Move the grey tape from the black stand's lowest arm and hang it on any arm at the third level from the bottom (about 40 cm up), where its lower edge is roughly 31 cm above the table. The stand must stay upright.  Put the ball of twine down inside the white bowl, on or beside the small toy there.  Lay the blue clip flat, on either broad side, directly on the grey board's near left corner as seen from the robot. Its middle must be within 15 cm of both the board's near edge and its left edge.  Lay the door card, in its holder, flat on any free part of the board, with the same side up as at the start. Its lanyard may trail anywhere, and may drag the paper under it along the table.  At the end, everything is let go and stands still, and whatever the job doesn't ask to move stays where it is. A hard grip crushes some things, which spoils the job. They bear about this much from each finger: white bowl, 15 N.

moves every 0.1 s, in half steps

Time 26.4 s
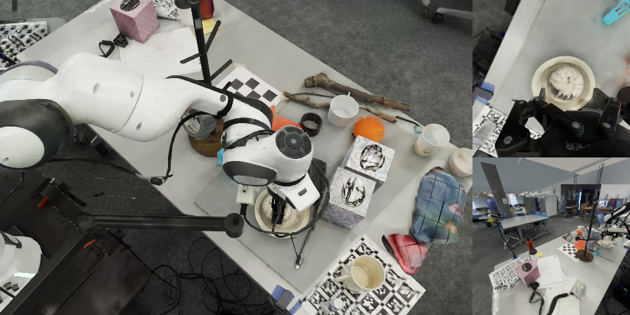C563 R522729332500600501516499599087e413612329

R314404491506504510500
R294414488509504508500
R288418489509504506500
R290420489509504504500
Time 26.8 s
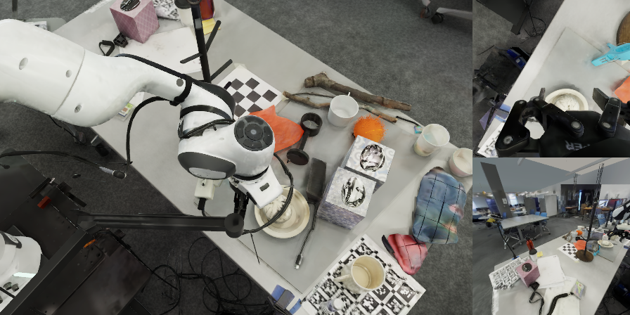C563 R495717331494600504515497599087e396591325

R292422504508506500500
R297424520507508497500
R304432548506510493500
R311438572504510491500
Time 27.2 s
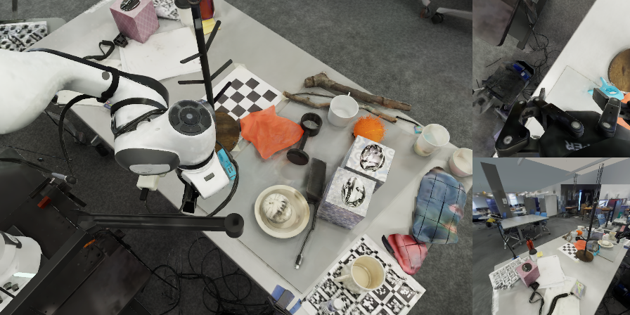C563 R467708334492600502516499599087e377576309

R326450598503512486500
R340458615501512484500
R361470634496514481500
R377480643491514478500
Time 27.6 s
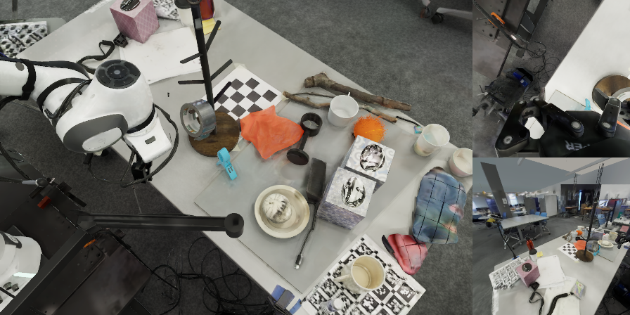C563 R441702351496600499517502599087e364571293

R403492657480516469500
R425502666472516461500
R466512660461518451500
R502518654452520447500
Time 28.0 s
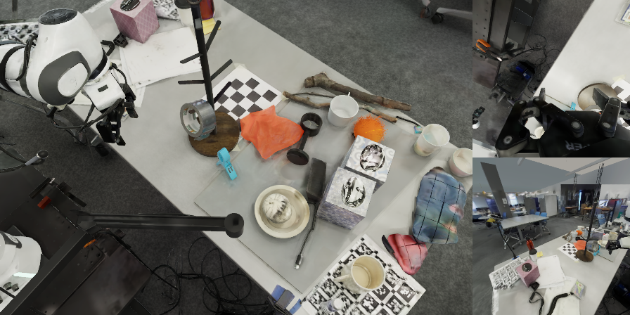C563 R425700372515598484522512597087e361571300

R549524635445520441500
R581530626444520439500
R602534614442518436500
R609538609443516434500
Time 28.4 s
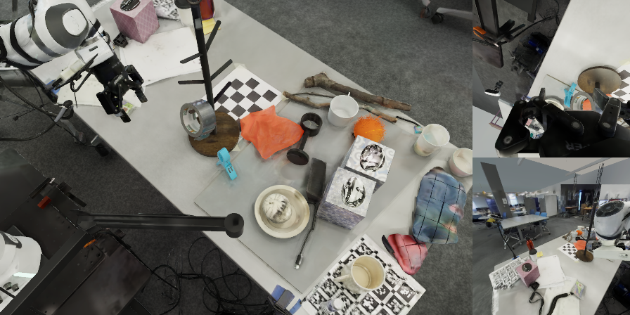C563 R431701386540581457533531589087e364578325

R610538608443514432500
R606538609445512433500
R598536605448510436500
R591532599454508439500
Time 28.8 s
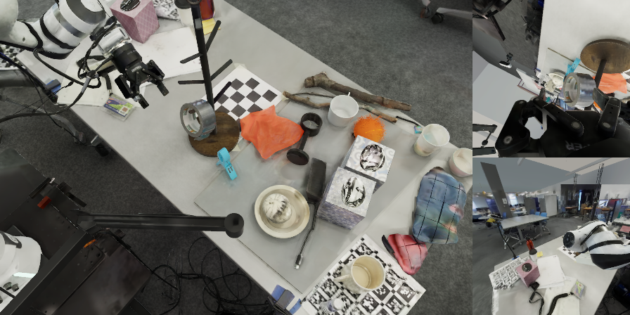C563 R444704397558551436547543577087e366597352

R574528583464506449500
R561522570474506458500
R540516552486504470500
R528508539494502480500
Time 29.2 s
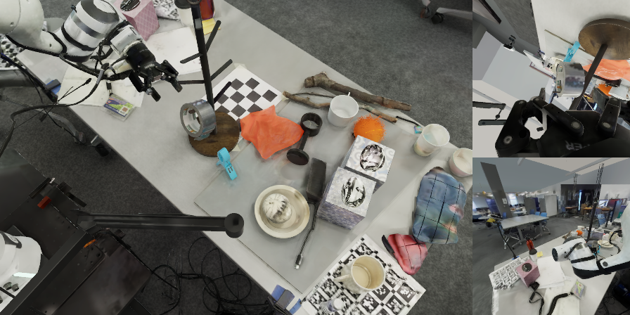C563 R451707404564531429556545570087e366615365

R518502529501502488500
R512500521502502492500
R509500516501500494500
R507504514
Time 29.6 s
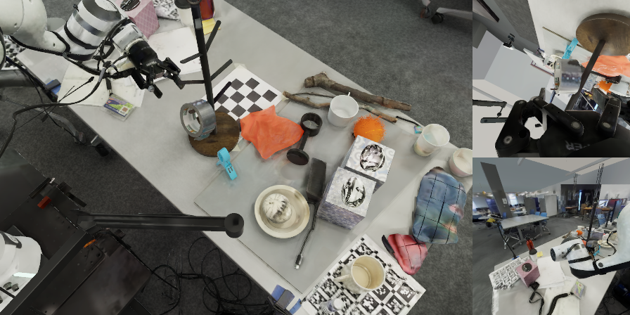C563 R452706406564529429557544569087e366618366

R506508510
R505508507
R501506504
hold
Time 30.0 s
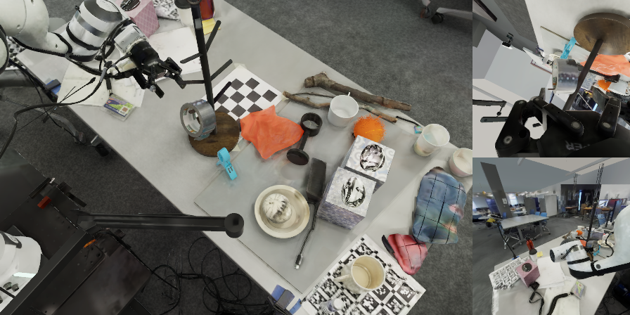C563 R453708407565528429558543569087e366620367

hold
hold
hold
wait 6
R521508480502510500494
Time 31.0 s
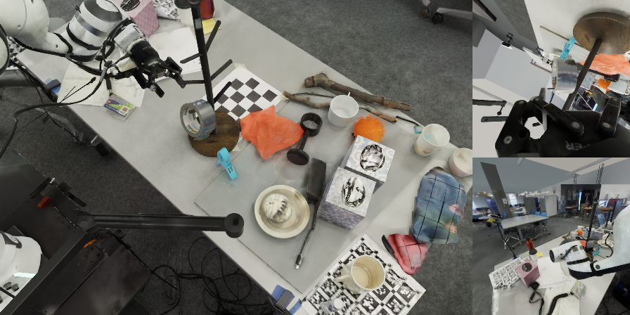C563 R453707407565527429558543569086e366621367

R543514462502518500494
R560524448502522502491
R569532443502522502500
R562536450502516502500
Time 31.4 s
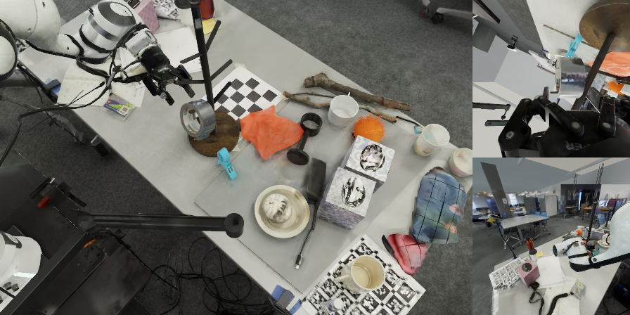C563 R460708399558527423564542564076e370621367

R548536459502508502500
R530532476
R519528488
R509524496
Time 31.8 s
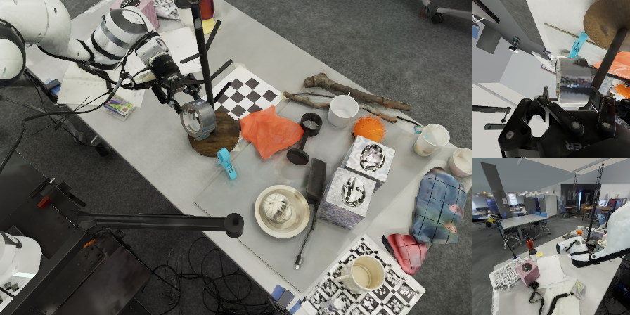C563 R465710394556527421566543561076e373623367

R506520499
R506520499
R506518501
R506518501503498503460
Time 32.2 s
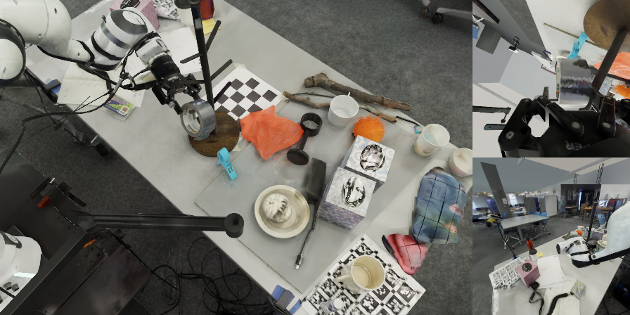C563 R465711394556527421566543562075e373623367

R506518501503498503460
R506514499502500502460
R504512499502500500460
R502508498500502500460
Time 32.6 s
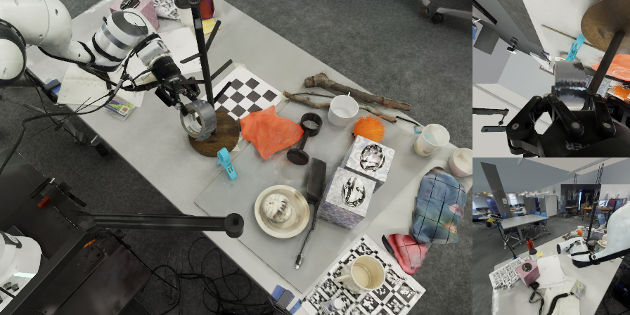C563 R466712394556528422566543562050e373623367

R500506500500502500460
R500506500500502500460
R500506500500502500460
R500506500
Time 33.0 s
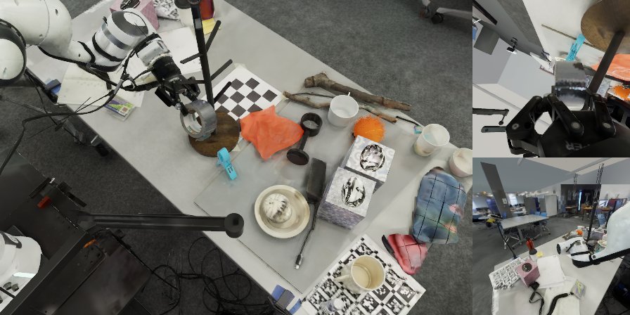C563 R466712394556528422566542562050e373623367

R500506500
R500506500
R500504500
R500504500
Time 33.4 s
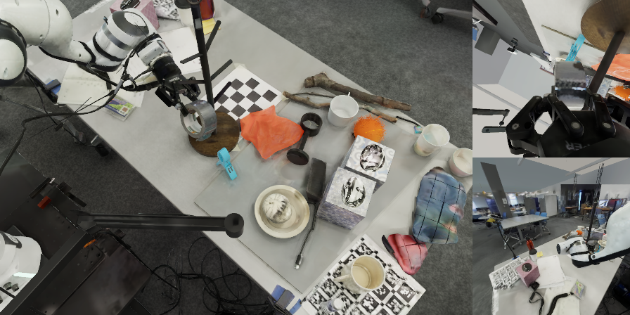C563 R466712394556528422566542562050e373623367

R500504500
R500504500
R495488495
R488472489
R468456469
R446438447
R421418422
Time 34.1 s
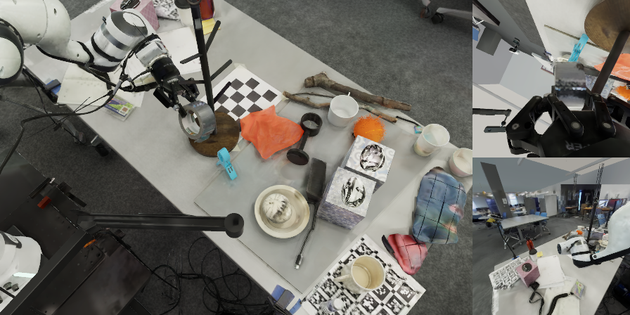C563 R464711392555528421567542561050e372620365

R402400405
R404370406502494502490
R415344412502490502490
R447310431502486502490
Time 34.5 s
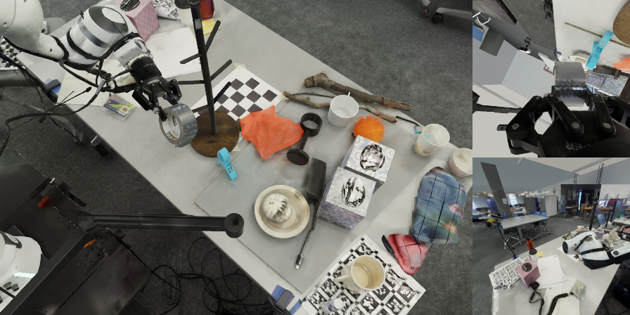C563 R453698382554528421567542561050e366604357

R474288447500482500490
R494278460500480500490
R503276468498478502490
R504294472495480503490
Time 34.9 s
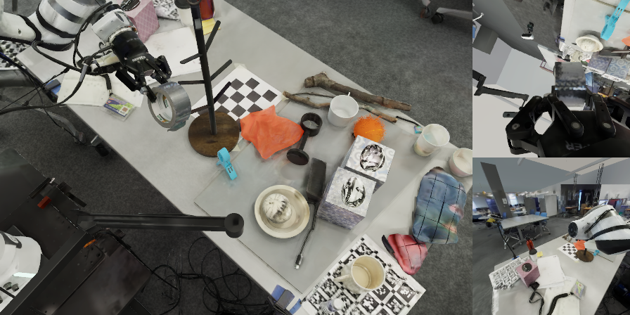C563 R453670379558530425564540565050e363587342

R503312476493480503490
R499350477493484503490
R498382481492486500490
R496422483490488500490
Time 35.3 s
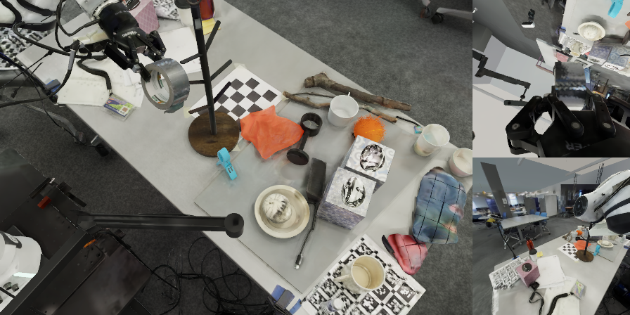C563 R454651378561532428561540569050e362580332

R495448485490490498490
R495462487490490498490
R494466489490492498490
R494464489490492498490
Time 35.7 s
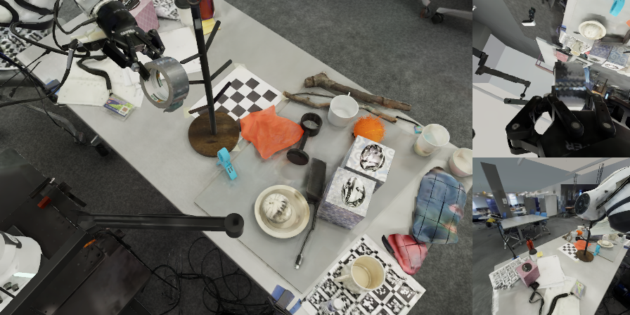C563 R454650377562531428560541569050e361579330

R496462491491492496490
R494468490492492498490
R496478491496496499490
R497488493
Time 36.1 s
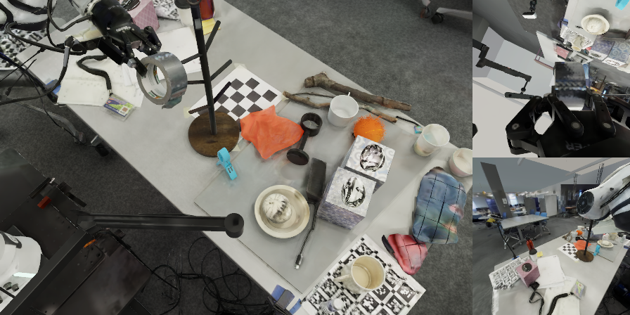C563 R453646376564528429558542569050e361578328

R501496496
hold
hold
R501504504
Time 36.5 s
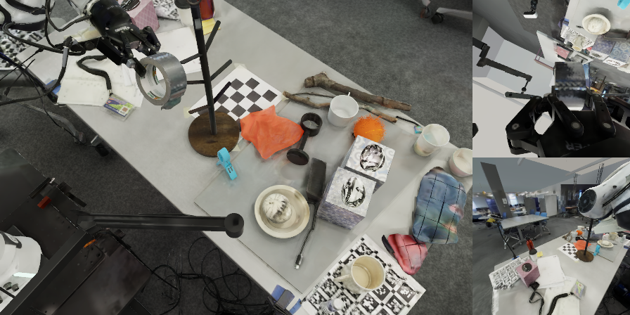C563 R453646375564528429558543569050e361577327

R501502504
R501502504
R501502504
R501502504
R501502504
R501502504
R501502504
R501500504
R501498504
R502498502
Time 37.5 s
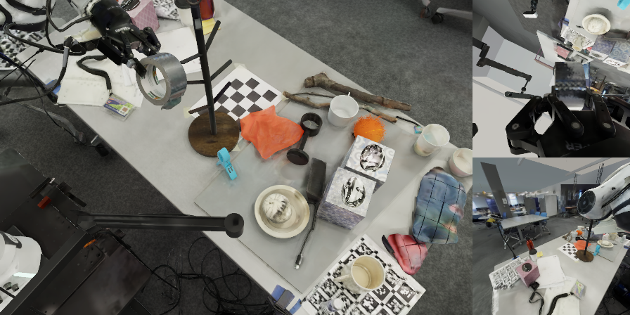C563 R453646376564528429558543569050e361578328

R515510524
R530524543
R545540565
R558556582
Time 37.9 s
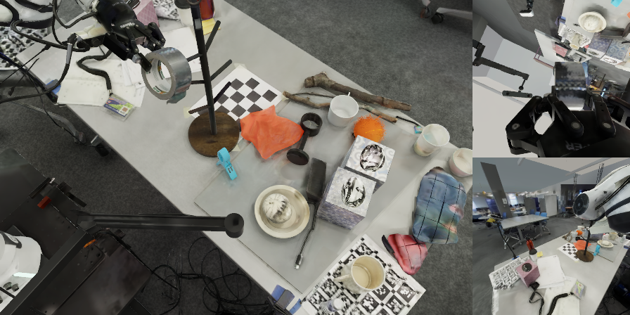C563 R456647381566527429558541570050e361581333

R554562573
R546560561
R535556546501502506490
R529550537503502507490
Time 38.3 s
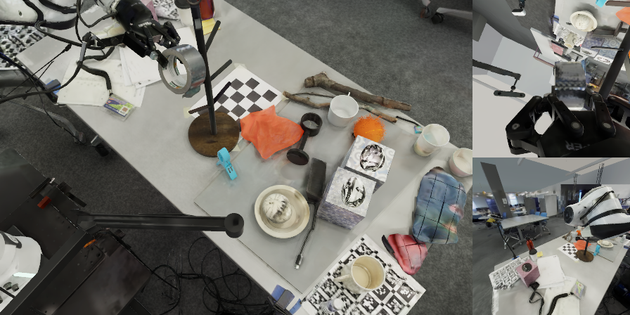C563 R462655390566525429559541569050e364588343

R521542527504502509490
R516534520504502509490
R512526511504502509490
R509518506504500509490
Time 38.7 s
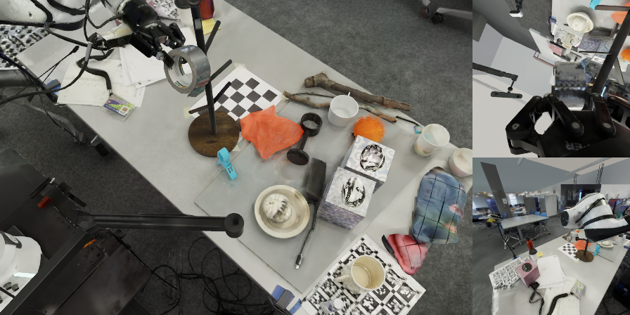C563 R464658393566524429559541569050e365591347

R505516503504500509490
R504514501504500509490
R502514500504502509522
R502514500504502509522
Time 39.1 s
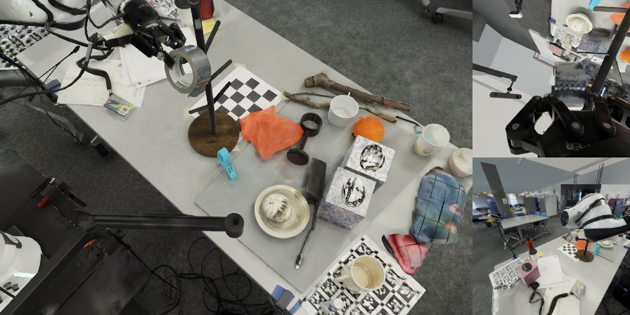C563 R464658393565526429559542569054e365592347

R502510498503500507522
R502510500503500505515
R500510500501500504507
R496508499
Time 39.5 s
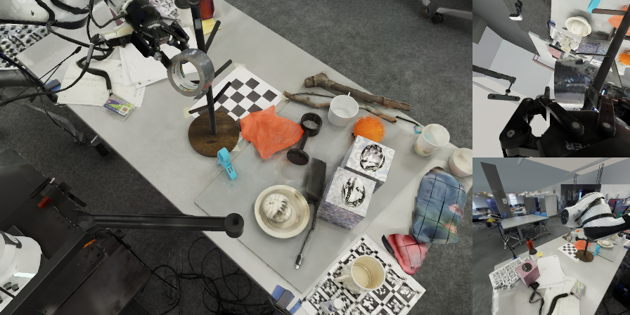C563 R465659393564528429558542569072e365592347

R496504501
hold
hold
hold
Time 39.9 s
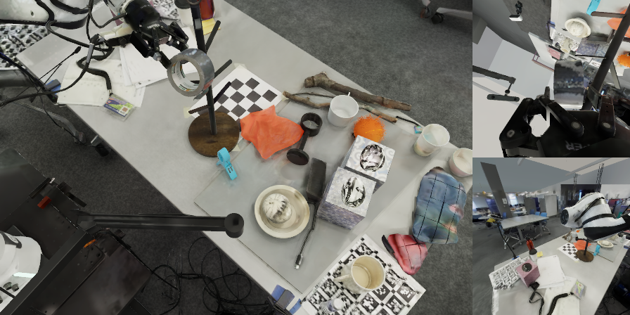C563 R465660393564528429558543570072e365592347

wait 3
R482492517
R466484536
R442492533499494512500
R426502523497488524500
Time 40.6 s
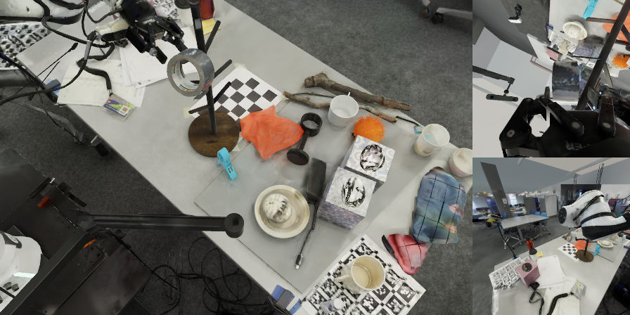C563 R461660397565531431555544571072e365591347

R419524487495478540500
R421538450497470553500
R423552420497460561494
R425558402501454564494
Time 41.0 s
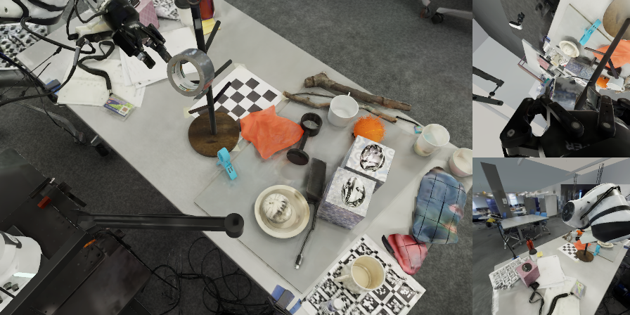C563 R451666396565545438532557576068e363585338

R433568392505448562493
R440576387509444561500
R463590379516440557500
R482600375524440552500
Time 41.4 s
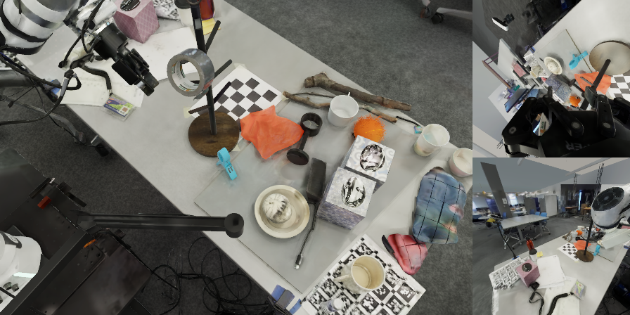C563 R446678384562567458494558582063e362574318

R515608372531438546500
R536614371538440541500
R552620374543442536500
R556620381546444532500
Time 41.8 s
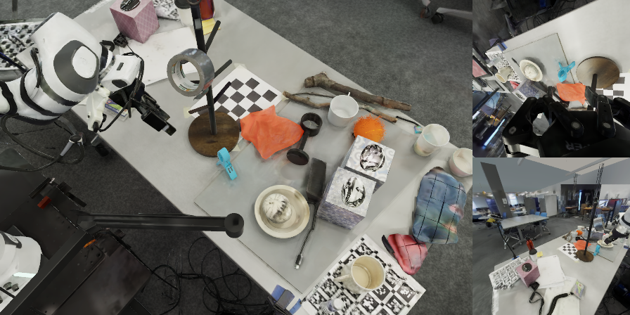C563 R457694367555583490460537584063e365571300

R530588416532460521500
R542588446531466517500
R526566483520476512500
R556590487524472513500
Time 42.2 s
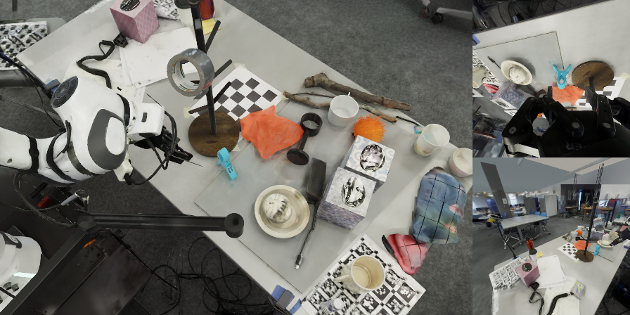C563 R464703358547587514444518581063e372573301

R579596505522478511500
R601602518524482511500
R588594527518488510500
R568582537514492511500
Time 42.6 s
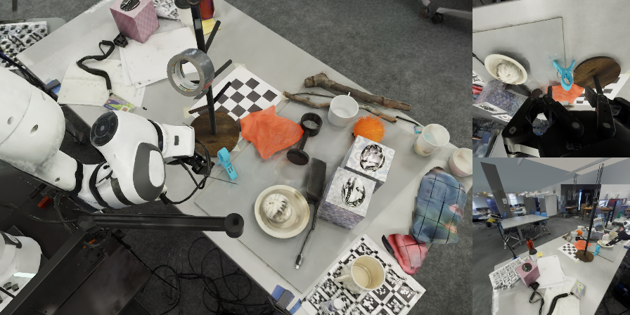C563 R477713358543586527437508577063e388580311

R538558535510496510500
R514536530507498508500
R503518517505500505500e519518518
R492510509
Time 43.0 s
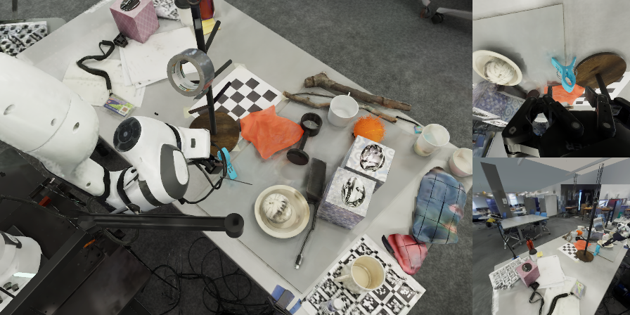C563 R482717362541586530435504576063e396586314

R487508503
R486510499
R488510497
R494508499
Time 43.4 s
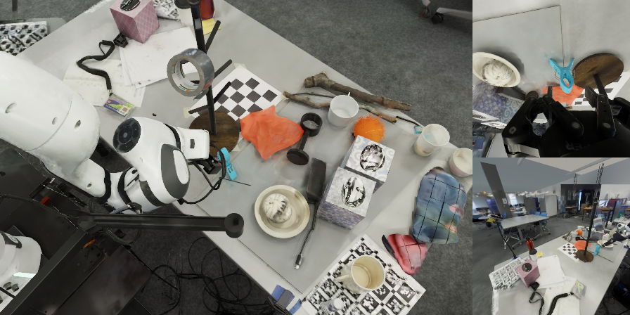C563 R480718362540586531435503576063e396586315

R496506499
hold
hold
hold
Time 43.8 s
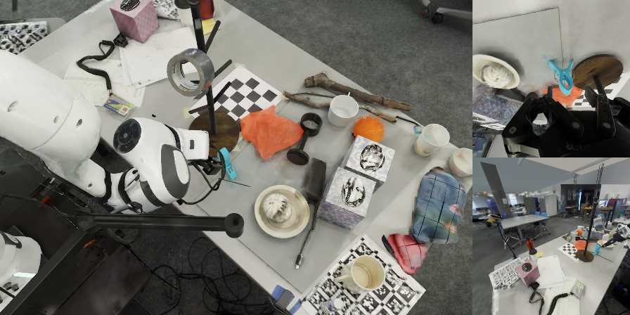C563 R480719362539587531436502576063e396587317

hold
R507514514495502495500
R513530525491502492500
R513546534490502492500
R507560534487500493500
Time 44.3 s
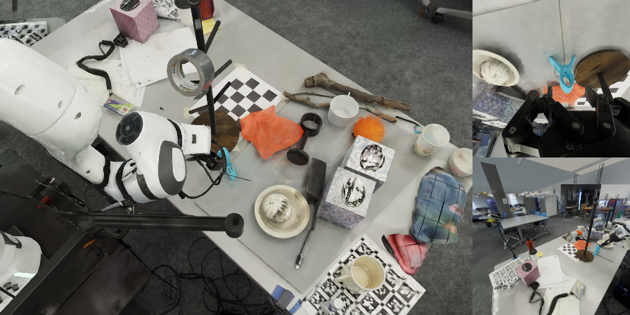C563 R483721366543586528438506578063e395589323

R512564521491500496500
R521560509493498496500
R527550500
R531542497e530534515
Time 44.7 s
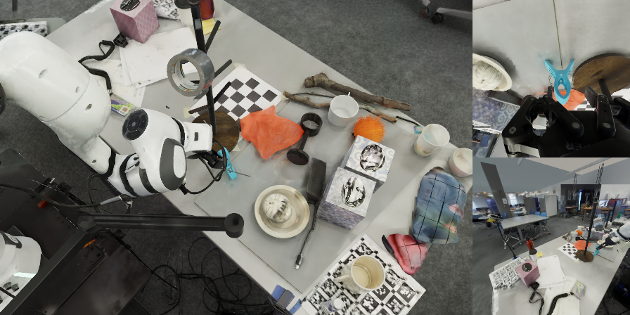C563 R484729369544586525438509578063e396595333

R528532496e525526505
R519526498
R511518496
R507510495
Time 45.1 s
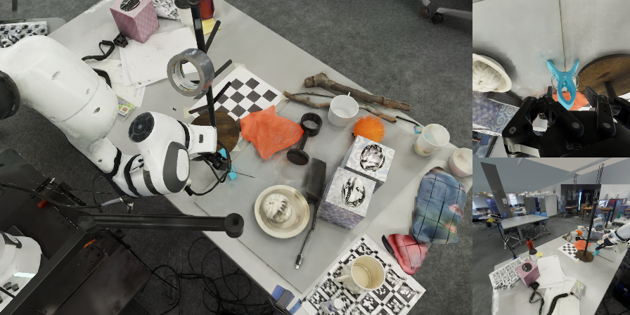C563 R486733369545586524438510578063e398598334

R505508495
R503506497
R503504497500500500460
R503504495500500500460
